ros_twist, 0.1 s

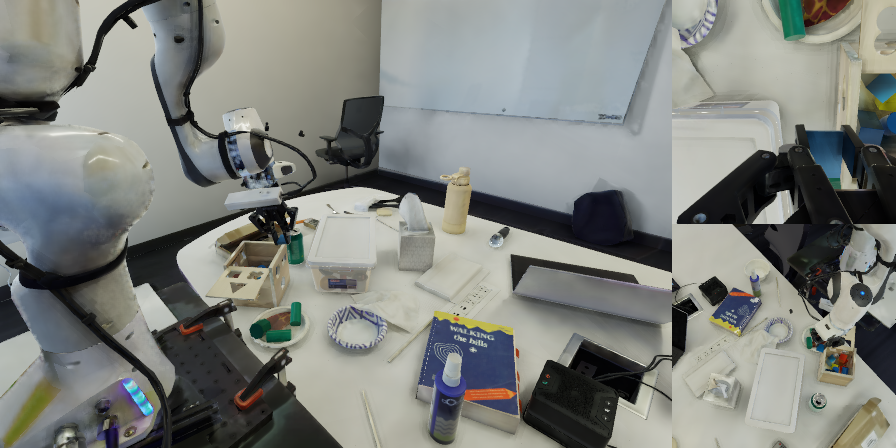R 439 203 202, 14 -12 -98, -55 81 -18, 29. Camera -3 -463 626, 63 64 -44, 71 -71 -3

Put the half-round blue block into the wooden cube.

twist: {linear: {x: -0.004, y: 0.204, z: 0.003}, angular: {x: -0.11, y: -0.10, z: 0.10}}
gripper: {position: 0.000}
